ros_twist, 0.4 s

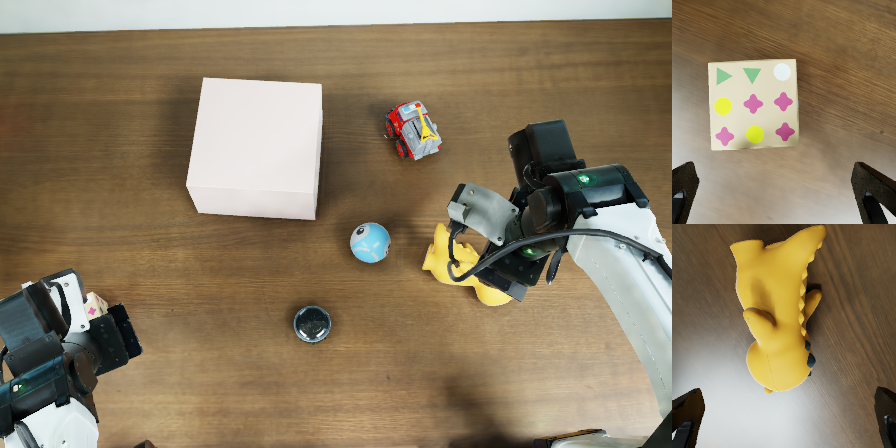R 279 -204 133, 12 7 -99, 85 -53 7, 87. L 194 342 84, 42 17 -89, 38 -93 0, 85. Camera 21 36 895, 37 -3 -93, -4 -100 1

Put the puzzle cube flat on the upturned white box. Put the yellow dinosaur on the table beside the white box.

right_twist: {linear: {x: -0.005, y: -0.026, z: -0.008}, angular: {x: 0.08, y: 0.03, z: 0.10}}
right_gripper: {position: 0.088}
left_twist: {linear: {x: -0.015, y: 0.016, z: -0.006}, angular: {x: -0.02, y: 0.04, z: 0.07}}
left_gripper: {position: 0.086}
